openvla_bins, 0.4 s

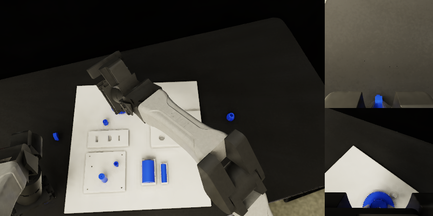R -126 -18 834, -42 -14 90, 77 -57 28, 30. L -299 234 724, -31 61 73, -58 -72 36, 10. Camera 777, 0 -44 -90

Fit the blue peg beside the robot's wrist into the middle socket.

128 127 124 128 127 128 192 134 101 88 132 137 145 0
